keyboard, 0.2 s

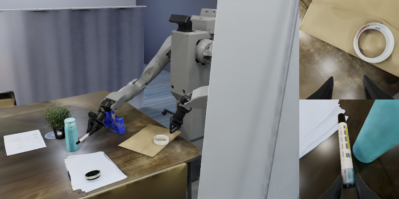R -372 810 1620, -47 61 -63, -87 -19 46, 19. L 130 775 1589, -42 91 5, 10 0 100, 41. Base. Head 0 58. Camera 895, 0 34 94, 100 0 0

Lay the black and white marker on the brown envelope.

R> d10 r1 w2 l1 x19
